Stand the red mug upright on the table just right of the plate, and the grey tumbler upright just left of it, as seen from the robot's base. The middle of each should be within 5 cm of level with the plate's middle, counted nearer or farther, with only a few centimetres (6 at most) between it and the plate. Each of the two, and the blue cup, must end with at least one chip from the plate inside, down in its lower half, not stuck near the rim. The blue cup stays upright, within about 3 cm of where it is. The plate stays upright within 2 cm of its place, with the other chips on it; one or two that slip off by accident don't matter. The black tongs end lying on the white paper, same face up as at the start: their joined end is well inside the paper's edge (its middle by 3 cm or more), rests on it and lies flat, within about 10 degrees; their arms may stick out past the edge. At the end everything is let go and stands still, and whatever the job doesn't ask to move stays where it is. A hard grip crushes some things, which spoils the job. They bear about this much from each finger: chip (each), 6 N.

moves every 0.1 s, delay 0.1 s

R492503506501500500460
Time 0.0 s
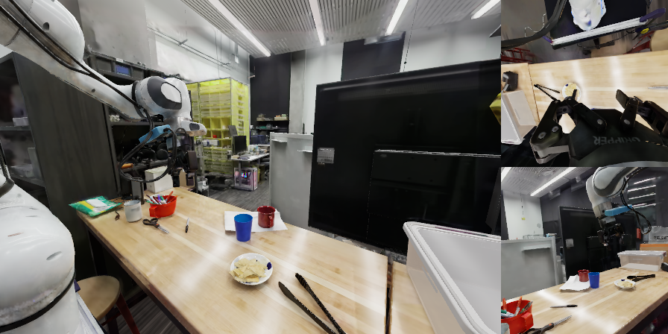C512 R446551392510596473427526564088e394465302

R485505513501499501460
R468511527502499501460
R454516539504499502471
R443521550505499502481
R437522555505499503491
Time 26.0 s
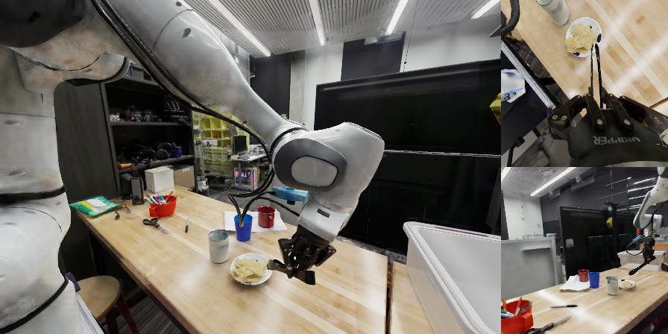C512 R521583346476597509596523516025e433467321

R450461521466521499490
R454463525466520500490
R458465527465520500490
R464469530465520501490
R470470534464520501490
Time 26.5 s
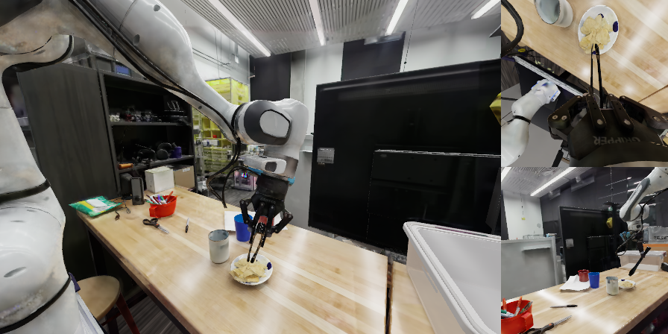C512 R499569356471592475595524478025e422464319

R477480536465519501490
R483490538467517502490
R494507531475512502490
R503519524482508502490
R509518515489504502490
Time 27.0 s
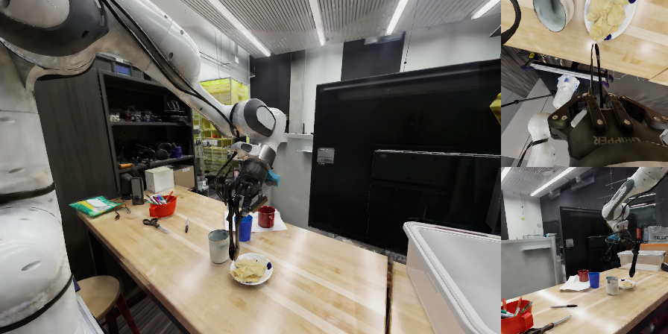C512 R487566366462578451587512452025e427466329

R511511510494502502490
R510503508498500501514
R509499508499499500506
R508498507500499500506
R508498507
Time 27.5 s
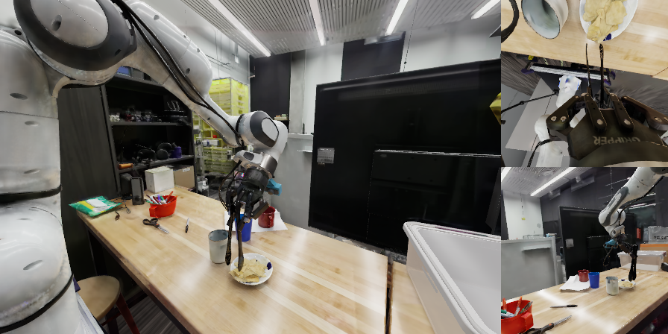C512 R488569367460576448585510449031e431469334

R507500506
R505502505
R503503503
R501502501
hold
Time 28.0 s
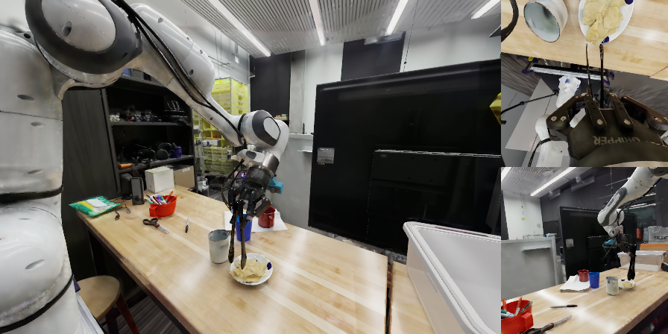C512 R490569369460575448585510449031e432469336

hold
hold
hold
hold
hold
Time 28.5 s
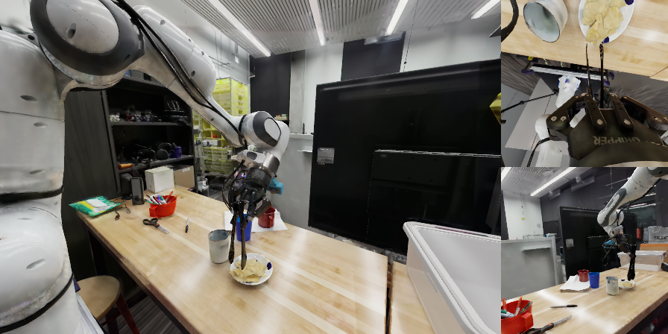C512 R490569369460575448586511449031e433470336

hold
hold
hold
hold
hold
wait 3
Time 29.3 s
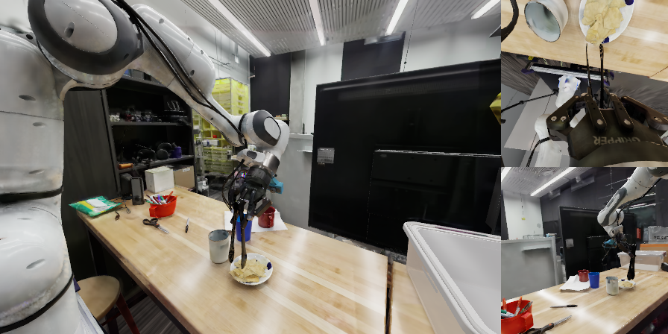C512 R490568369460575448586511450031e433469336

R499502499
R499502499
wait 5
R501506500499499501500
R501512500498498501500
R501518500498498501500
R503522501
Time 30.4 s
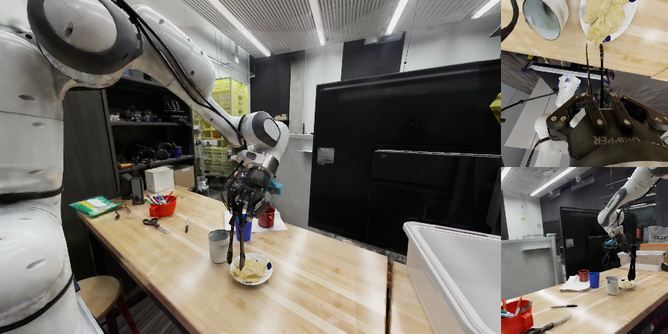C512 R489570368459574447586512450031e433470336

R505523502
R505521503
R506515503
R506510503
R506507504
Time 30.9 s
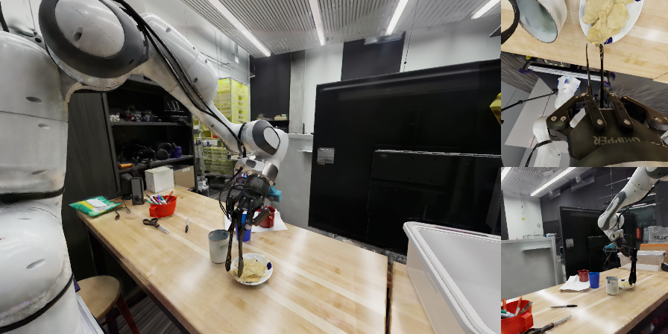C512 R489574367459573446586512450031e434470338

R506506504
R506506504
R505506503
R504504502
R503502502
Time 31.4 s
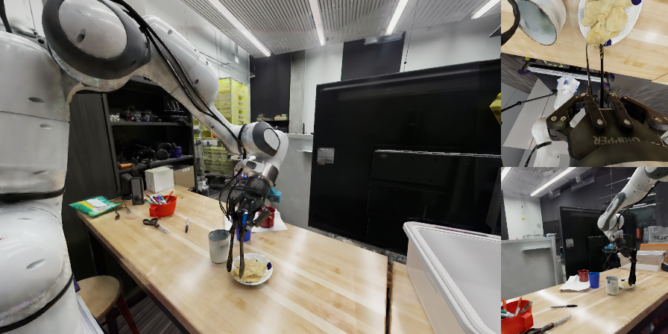C512 R489576368460574446586511451031e434471338

R503500501
R502499501
R502498501
hold
hold
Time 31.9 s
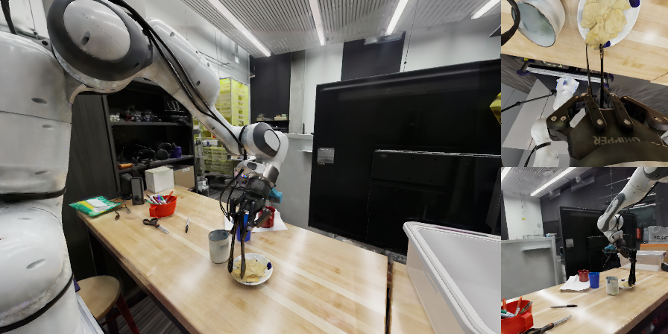C512 R490576368460574446587511451031e435471339

hold
hold
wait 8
R499499499500500500469
R500500500500500500469
R500500500500500500471
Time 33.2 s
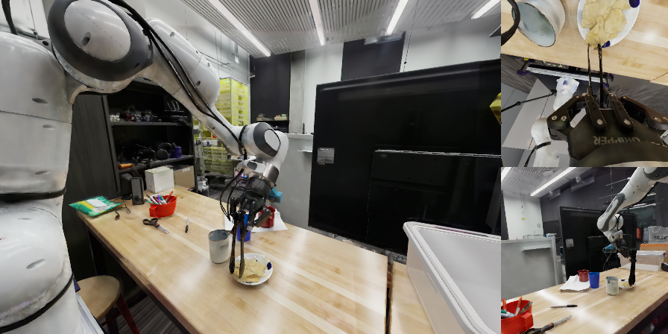C512 R490576368460574445587511451026e435471339

R500500500500500500474
R500500500500500500474
R500500500500500500474
R500494500
R500488500
R500472500
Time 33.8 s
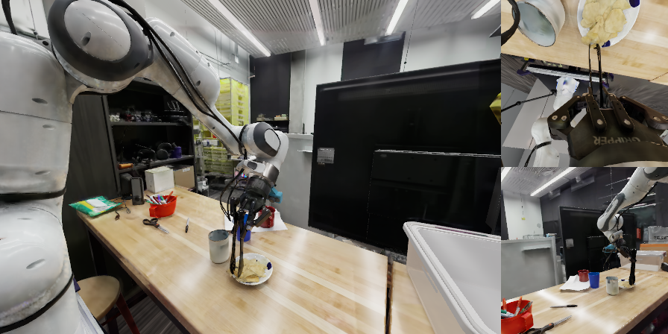C512 R490575368460573445586511451026e435471338

R500458500
R500444502501498500490
R501435505502497499490
R507448525502487498490
R514465545502478497490
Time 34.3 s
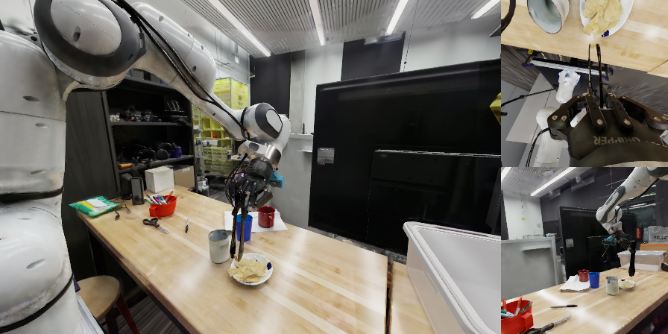C512 R492557369461573444588511453026e433471339

R520484568500468497490
R525496583499462497490
R530503592497458497490
R533506596497457497490
R535506598498457497490
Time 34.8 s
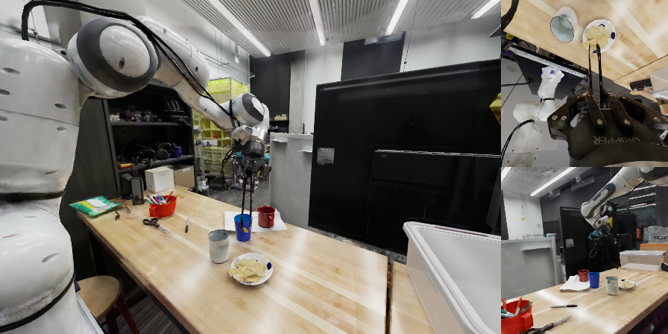C512 R499551396495574433600506499026e433475349

R537506599500457498490
R537505600501457498490
R536504600501457498490
R534503601501457497490
R532503601500456497490
